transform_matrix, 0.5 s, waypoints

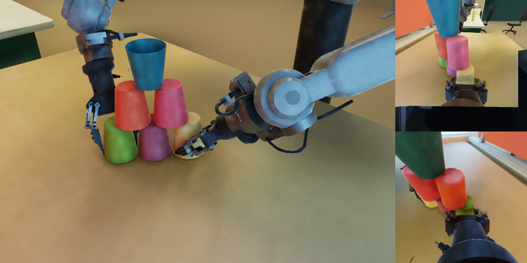R 625 -112 16, 21 57 -80, 95 -32 3, 73. L 509 -17 15, 9 -75 -65, -99 -14 2, 73. Camera 946 448 496, -58 -58 -58, -70 71 0
right matrix: 0.240 0.947 0.213 0.625 0.759 -0.320 0.567 -0.112 0.605 0.026 -0.796 0.016; gripper: 0.073
left matrix: 0.104 -0.991 0.090 0.509 -0.643 -0.136 -0.753 -0.017 0.758 0.021 -0.651 0.015; gripper: 0.073

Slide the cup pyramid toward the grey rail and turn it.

right matrix: 0.352 0.895 0.275 0.627 0.710 -0.447 0.544 -0.115 0.610 0.004 -0.792 0.016; gripper: 0.057
left matrix: 0.000 -1.000 -0.005 0.543 -0.645 0.004 -0.764 -0.017 0.764 0.004 -0.645 0.022; gripper: 0.057
